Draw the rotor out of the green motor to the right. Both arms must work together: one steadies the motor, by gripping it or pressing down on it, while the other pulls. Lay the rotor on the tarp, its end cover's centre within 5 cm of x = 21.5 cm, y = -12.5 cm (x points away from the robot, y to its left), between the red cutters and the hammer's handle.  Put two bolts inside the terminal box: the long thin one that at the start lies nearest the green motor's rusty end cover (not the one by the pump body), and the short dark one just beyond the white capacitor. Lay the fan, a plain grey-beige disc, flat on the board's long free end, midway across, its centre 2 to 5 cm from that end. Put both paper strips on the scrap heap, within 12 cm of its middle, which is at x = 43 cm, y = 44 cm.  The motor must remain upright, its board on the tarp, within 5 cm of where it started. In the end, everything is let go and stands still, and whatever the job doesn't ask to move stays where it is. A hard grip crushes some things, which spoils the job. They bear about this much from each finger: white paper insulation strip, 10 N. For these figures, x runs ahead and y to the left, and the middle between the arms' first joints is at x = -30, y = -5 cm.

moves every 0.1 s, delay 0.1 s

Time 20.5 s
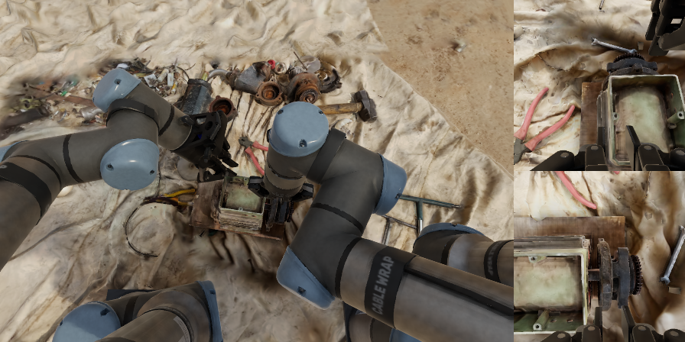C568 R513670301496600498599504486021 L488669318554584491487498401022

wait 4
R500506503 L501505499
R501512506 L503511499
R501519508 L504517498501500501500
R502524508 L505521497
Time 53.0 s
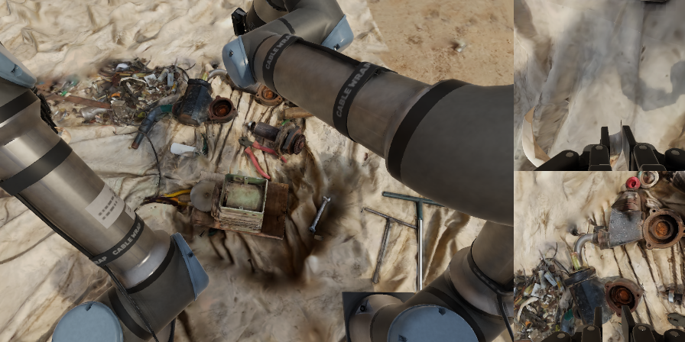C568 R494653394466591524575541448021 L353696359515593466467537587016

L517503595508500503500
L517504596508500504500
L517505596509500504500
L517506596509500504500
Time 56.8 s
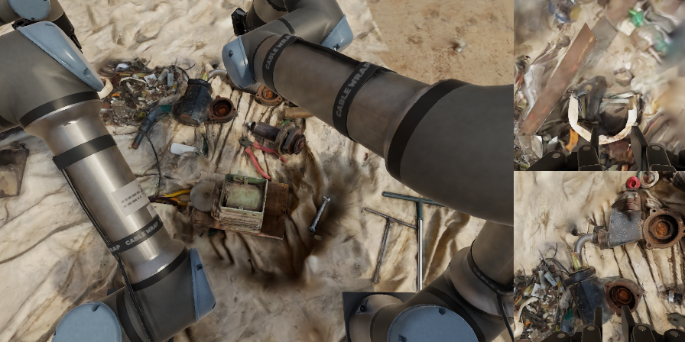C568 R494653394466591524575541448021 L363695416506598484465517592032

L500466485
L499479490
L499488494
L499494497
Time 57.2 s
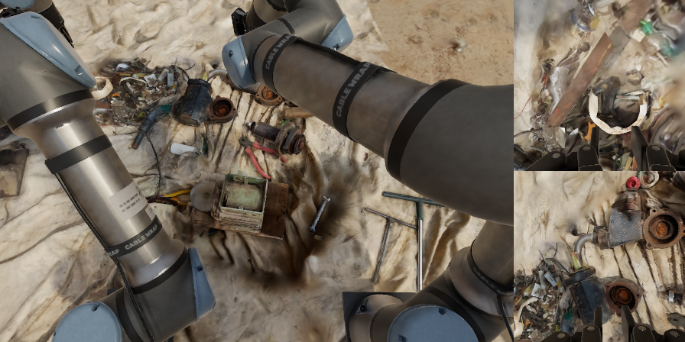C568 R494653394466591524575541448021 L363685413506599484465517592032

L499497498
L499498499
hold
hold
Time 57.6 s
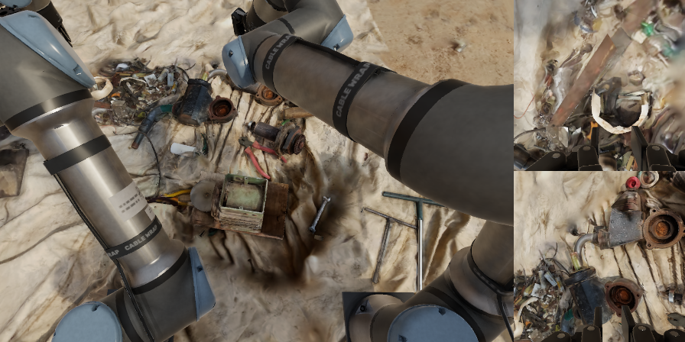C568 R494653394466591524575541448021 L363684412506599484465517592032

hold
hold
hold
hold
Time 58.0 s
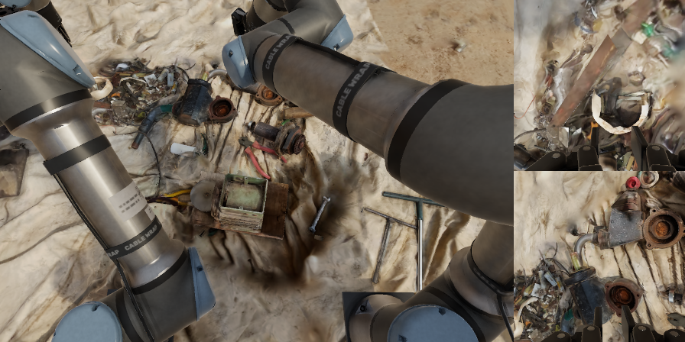C568 R494653394466591524575541448021 L362684412506599484465517592032

hold
hold
hold
hold
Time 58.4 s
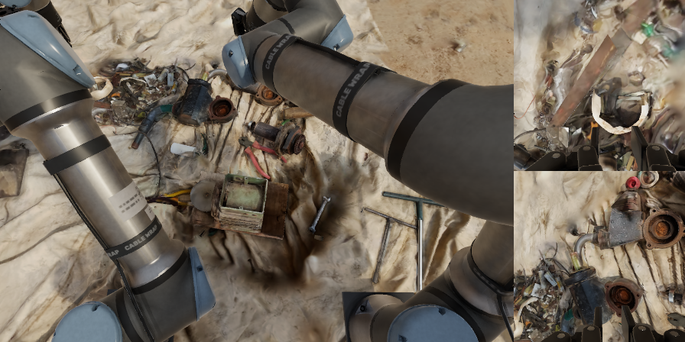C568 R494653394466591524575541448021 L362684412506599484465517592032

hold
hold
hold
hold
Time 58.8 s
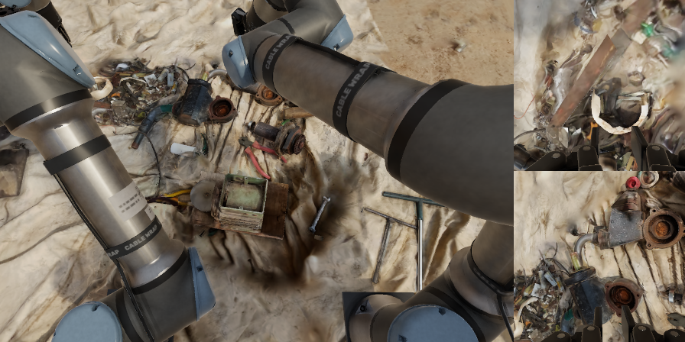C568 R494653394466591524575541448021 L362684412506598484465517592032

done
